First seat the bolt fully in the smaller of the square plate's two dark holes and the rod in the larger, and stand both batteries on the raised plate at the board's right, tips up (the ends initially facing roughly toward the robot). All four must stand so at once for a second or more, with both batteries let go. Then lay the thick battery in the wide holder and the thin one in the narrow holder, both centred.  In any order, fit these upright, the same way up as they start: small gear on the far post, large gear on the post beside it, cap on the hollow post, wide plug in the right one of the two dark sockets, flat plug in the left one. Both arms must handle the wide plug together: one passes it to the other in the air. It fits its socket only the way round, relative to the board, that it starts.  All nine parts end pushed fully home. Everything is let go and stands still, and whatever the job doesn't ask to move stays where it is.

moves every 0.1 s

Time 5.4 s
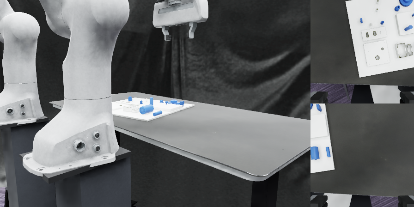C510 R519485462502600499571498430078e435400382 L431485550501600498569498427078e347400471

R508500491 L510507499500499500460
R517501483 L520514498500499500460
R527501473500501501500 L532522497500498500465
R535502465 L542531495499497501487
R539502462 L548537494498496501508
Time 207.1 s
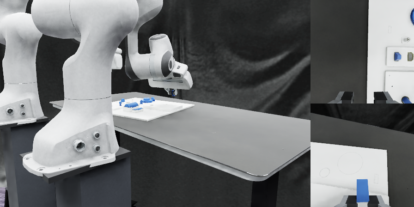C510 R520541541524583549589501454011e480419460 L437525574497600496582500443022e384395509

R489485480498493499490 L554504482490496505500
R494488485498494499490 L555506482489496505500
R496491487498495499490 L542508488491496503500
R497492489498495499490 L542507488490496503500
R497492489499496499490 L544507486490496503500
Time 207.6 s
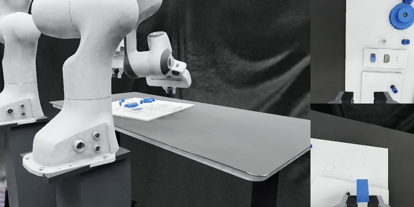C510 R518539539523584550590501457011e479416457 L453525568492599488583500445022e391397512

R498492490499497500490 L549505483489495504500
R498493492 L542504486490496503500
R499495495 L544505484490496504500
R499499498 L546505483489496504500
L551504481488495504500
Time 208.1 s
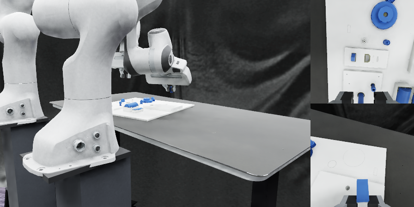C510 R518536536522584550591500459011e480413454 L465524562488597481585500448022e398400515

R500503502 L542504485490496503500
R500503502 L544505484490496503500
R501503502 L546505482490496504500
R501503502 L551504479489496504500
R501502503 L543504483490497503500
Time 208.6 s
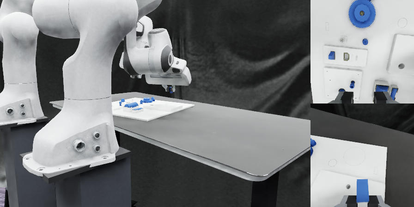C510 R517537536522584549591500460011e480413454 L478524557484595473587500450022e405404519

R501502503 L545504483490497503500
R502502503 L547504482489496504500
R502502503 L551503479488495504500
R501502503 L543503483490496503500
R501502503 L545504482489496503500
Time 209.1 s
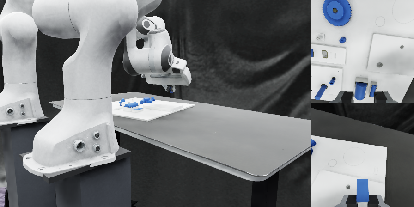C510 R517536536522584549591500460011e480413454 L491524551482592466588500453022e413409522

R501502502 L547504481489496504500
R501502502 L552502478488496504500
R501502501 L544502482490497503500
L546503481489497503500
L544503481489497504500
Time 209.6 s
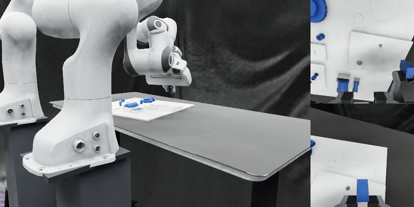C510 R518537536522584549591500460011e480414455 L504524546479589459590501456022e420416525

L544502481489496504500
L540502483490497503500
L536505485490497502500
L531506487491497502500
L528507488492497502500
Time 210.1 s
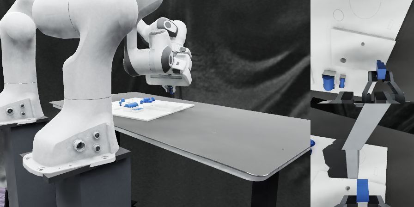C510 R518537536522584549591500460011e480414455 L514524542477586454591502458022e427424527

L524506489492498501500
L519507490493499501500
L515508491494499500500
L512508492494499500500
L510509493495499500500
